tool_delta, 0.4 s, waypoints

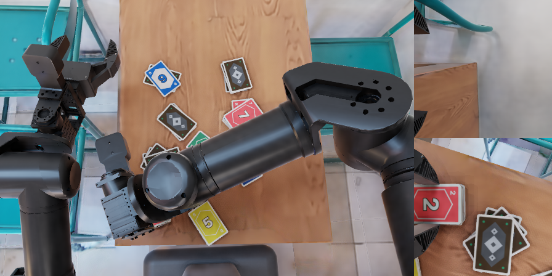R -120 718 23, 1 100 0, 92 0 38, 53. L -249 632 379, 11 29 95, 99 -1 -11, 94. Camera 750, 0 97 24, 100 0 0

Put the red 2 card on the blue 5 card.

R499499501500500501515
